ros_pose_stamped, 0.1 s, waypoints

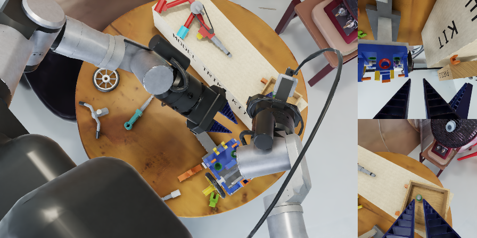R 498 -17 209, 58 34 -74, 50 -87 0, 17. L 372 2 183, 27 -69 -67, 96 26 12, 25. Camera 166 -33 1312, 11 12 -99, 74 -67 0
right_pose: {position: {x: 0.4983, y: -0.0175, z: 0.2092}, orientation: {x: -0.902, y: -0.239, z: -0.347, w: 0.094}}
right_gripper: {position: 0.0171}
left_pose: {position: {x: 0.3723, y: 0.0017, z: 0.1833}, orientation: {x: 0.572, y: 0.714, z: -0.200, w: 0.350}}
left_gripper: {position: 0.0247}

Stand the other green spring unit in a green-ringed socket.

right_pose: {position: {x: 0.5052, y: -0.0148, z: 0.1944}, orientation: {x: -0.902, y: -0.241, z: -0.347, w: 0.093}}
right_gripper: {position: 0.0175}
left_pose: {position: {x: 0.3716, y: 0.0022, z: 0.1829}, orientation: {x: 0.572, y: 0.714, z: -0.201, w: 0.350}}
left_gripper: {position: 0.0243}
